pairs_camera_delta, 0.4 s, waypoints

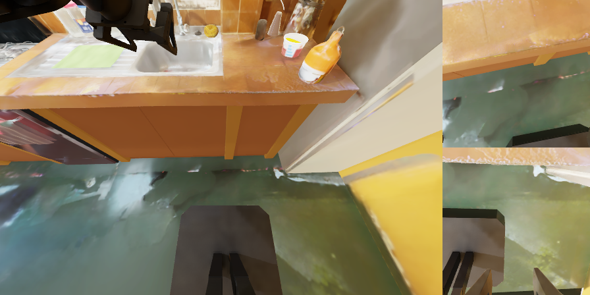R 295 -323 224, 6 44 90, 100 -9 -2, 29. L -156 -229 282, 10 -3 99, 98 15 -9, 99. Base. Camera 328, 0 -50 -87

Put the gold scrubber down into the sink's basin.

R: position x=+0 y=+0 z=+0 rotation rx=+0.0 ry=+0.0 rz=-0.1 grip=+2 | L: position x=+0 y=+0 z=+0 rotation rx=+0.1 ry=+0.0 rz=+0.1 | base forward=+20 left=+4 turn_left=-0.4
